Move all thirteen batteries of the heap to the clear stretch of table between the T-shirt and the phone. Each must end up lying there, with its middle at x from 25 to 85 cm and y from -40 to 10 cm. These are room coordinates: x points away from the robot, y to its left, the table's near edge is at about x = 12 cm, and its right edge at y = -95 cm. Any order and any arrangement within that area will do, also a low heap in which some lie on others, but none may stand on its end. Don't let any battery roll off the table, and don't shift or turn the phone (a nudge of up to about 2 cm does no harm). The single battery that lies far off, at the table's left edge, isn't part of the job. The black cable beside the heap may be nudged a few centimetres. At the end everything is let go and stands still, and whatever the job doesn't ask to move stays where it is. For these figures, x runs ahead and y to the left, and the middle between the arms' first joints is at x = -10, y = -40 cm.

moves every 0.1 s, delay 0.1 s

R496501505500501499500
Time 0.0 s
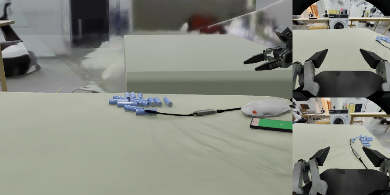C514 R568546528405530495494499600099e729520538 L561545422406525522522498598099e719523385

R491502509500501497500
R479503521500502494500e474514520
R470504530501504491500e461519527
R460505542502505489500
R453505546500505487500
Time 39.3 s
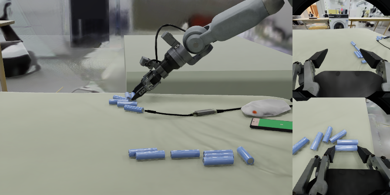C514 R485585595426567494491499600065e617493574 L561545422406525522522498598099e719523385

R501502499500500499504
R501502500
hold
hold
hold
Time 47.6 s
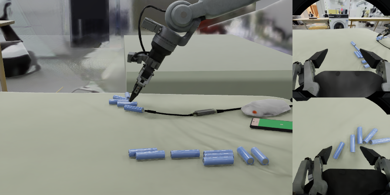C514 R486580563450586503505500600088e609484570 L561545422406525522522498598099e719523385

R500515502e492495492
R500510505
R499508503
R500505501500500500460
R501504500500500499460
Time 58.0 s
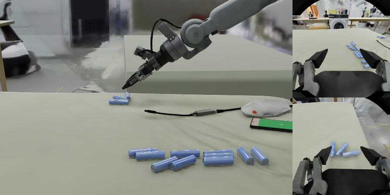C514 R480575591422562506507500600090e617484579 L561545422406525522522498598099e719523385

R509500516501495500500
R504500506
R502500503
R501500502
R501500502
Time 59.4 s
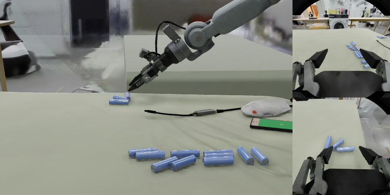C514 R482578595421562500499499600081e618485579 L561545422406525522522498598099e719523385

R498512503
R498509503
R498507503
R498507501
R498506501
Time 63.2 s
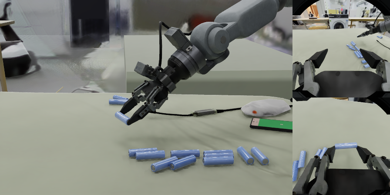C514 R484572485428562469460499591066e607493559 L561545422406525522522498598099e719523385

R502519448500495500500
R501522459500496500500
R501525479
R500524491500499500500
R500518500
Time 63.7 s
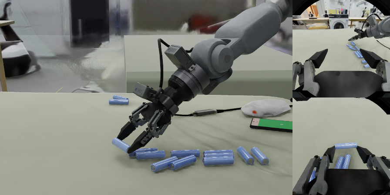C514 R485581462430561463452500588066e602499543 L561545422406525522522498598099e719523385

R500514503
R500507502501500500514
R500503501501500500512
R501501500500500500509
hold
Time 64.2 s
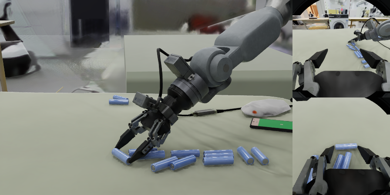C514 R485585462430562463452499588076e602501541 L561545422406525522522498598099e719523385

hold
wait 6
R500493500
R499487500
R498477508500502500506
R497470516499504500506
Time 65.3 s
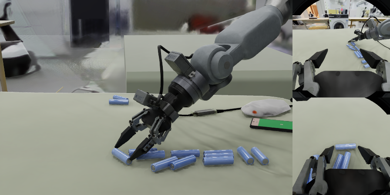C514 R485583463430562464453499588077e603500543 L561545422406525522522498598099e719523385

R496471532499507500505
R495476544500510500500
R495487558500513500500
R494494565499515500500e520509525
R495499570499516500500e522513522
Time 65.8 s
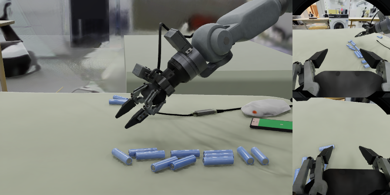C514 R482572487425562477470498595082e607497556 L561545422406525522522498598099e719523385

R495501570499516500500
R494499570499516500500
R494499571499516500500
R494500572500516500500
R494501574500517500500e511507506
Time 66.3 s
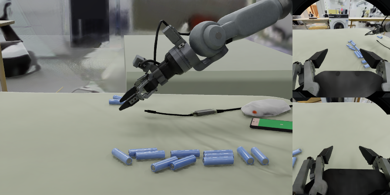C514 R479572523421561499499499600083e615500566 L561545422406525522522498598099e719523385

R494502574500517500500e509509503
R494503575499517499500
R494503576500517499500
R494503576500517500500
R494503565500515500500
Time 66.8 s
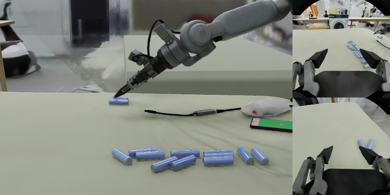C514 R477573561425562522528499596083e617501567 L561545422406525522522498598099e719523385

R495504554500512500500e493503489
R496502535500508500500e495503490
R499504523499506500500
R499503509
R498499501
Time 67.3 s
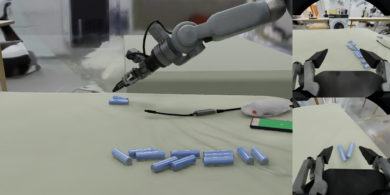C514 R475575582429562535543499590083e615501564 L561545422406525522522498598099e719523385

R498498498
R498499498
R499499498
R499499498
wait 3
R499507501500499500500
R499514501500498500500
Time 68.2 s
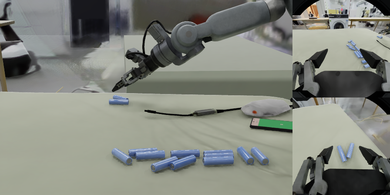C514 R475575582429561534543499590083e614502563 L561545422406525522522498598099e719523385

R500519504
R501520505
R501517504
R500514504
R500511503
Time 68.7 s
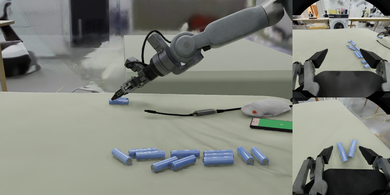C514 R474583582428561533542500591083e612503559 L561545422406525522522498598099e719523385

R500509503
R501505503500500499460
R501502502500500499460
R500500501500500500460
R501501502500500500475
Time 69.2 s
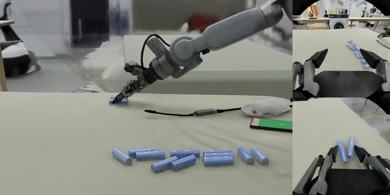C514 R473585582429562533542500591048e611503556 L561545422406525522522498598099e719523385

R501501501501500500487
R501501502501500500494
R501501501500500500494
R501501501500500500494
R501501501500500500504
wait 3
R500494500
R500488500
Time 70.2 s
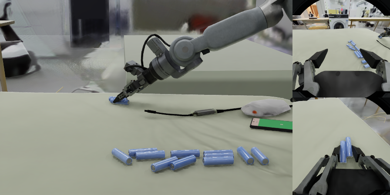C514 R474585583429562533542499591036e611503557 L561545422406525522522498598099e719523385

R500477496
R499469490500498500500
R502470474499495501500
R506474461499493502500
R514486443499489501500
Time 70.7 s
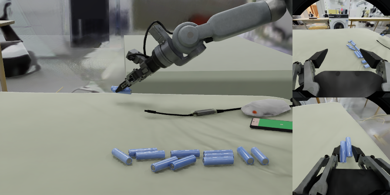C514 R476575579428562532539499592036e617502565 L561545422406525522522498598099e719523385

R518493433499487500500
R521497427499487500500e519515505
R521497426500487501500e517517501
R521497426499487501500
R522496427499487501500
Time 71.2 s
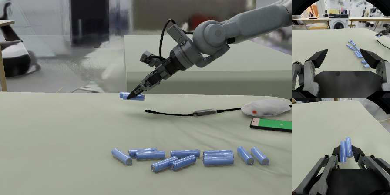C514 R487573547423562516520499598036e626507570 L561545422406525522522498598099e719523385

R522496430499487501500
R523497430500486500500
R523497430500487500500
R523497428499487501500e502512488
R524498427499486501500e501513486
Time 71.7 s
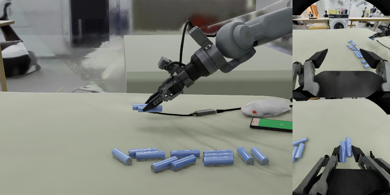C514 R498573513422562499497499600036e628511569 L561545422406525522522498598099e719523385

R524498429499487500500
R523496429499487500500
R523496428499487500500
R523497429500487500500
R523497429500487501500
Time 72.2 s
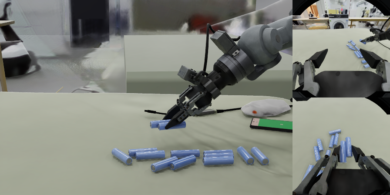C514 R511573478425563481474499597036e627516561 L561545422406525522522498598099e719523385

R522501432499487501500
R522506434499488500500
R517513447500490500500
R514516457500492501500
R507519477501496501500
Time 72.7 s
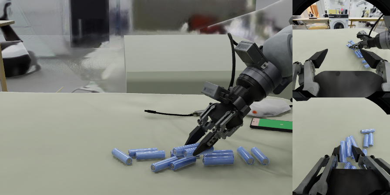C514 R522577447430562465455500589036e623519550 L561545422406525522522498598099e719523385

R504519487500498500500
R501514495e495498496
R499510498e494496498
R498502499501499501514
R498498499500499500512
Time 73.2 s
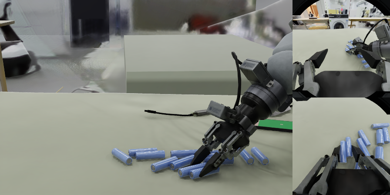C514 R524585442431562463453500588037e621519546 L561545422406525522522498598099e719523385

R498497498500500500509
R498498499
R499498498
R499498499
R499498499
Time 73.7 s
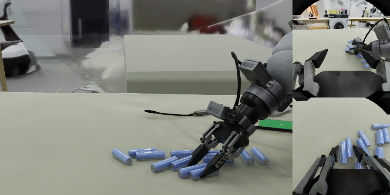C514 R523585442431562463452499588046e621519546 L561545422406525522522498598099e719523385

hold
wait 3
R500494500
R500489500
R502476503500500501540
R505468508500500500540
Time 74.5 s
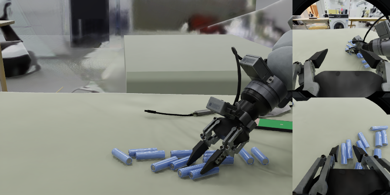C514 R523582442431562463453499588052e621518548 L561545422406525522522498598099e719523385

R512460513499499500540
R517457518499499501523
R519465520499500501511
R520472517e503483529
R516484511e498482522
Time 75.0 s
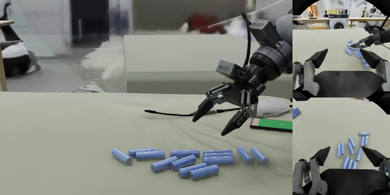C514 R530564451431562464453500588098e623514559 L561545422406525522522498598099e719523385

R508489506
R505496502
R502500502
hold
hold
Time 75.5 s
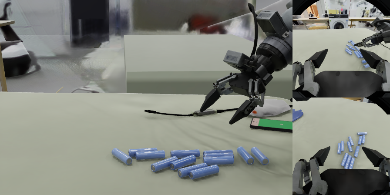C514 R533560453431562463453500588098e623510564 L561545422406525522522498598099e719523385

hold
hold
hold
hold
hold
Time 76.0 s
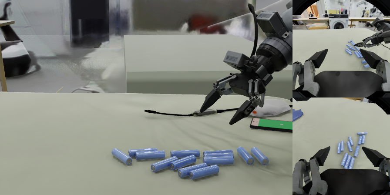C514 R533561454431562463453499588098e623510564 L561545422406525522522498598099e719523385

hold
hold
hold
hold
hold
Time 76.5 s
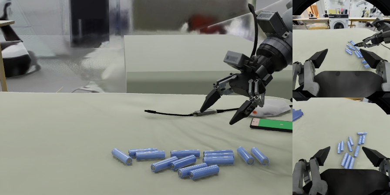C514 R533561454431562463453499588098e623510564 L561545422406525522522498598099e719523385

done
